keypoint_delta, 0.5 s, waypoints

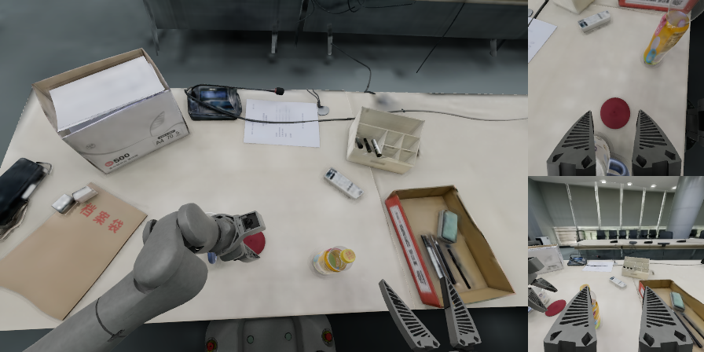R 327 500 -3, -5 36 93, 100 1 4, 119. L -10 689 115, 32 94 12, 34 1 -94, 103. Camera 760, 4 91 42, 100 -5 0

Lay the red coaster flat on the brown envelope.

L507557508493501499499503491
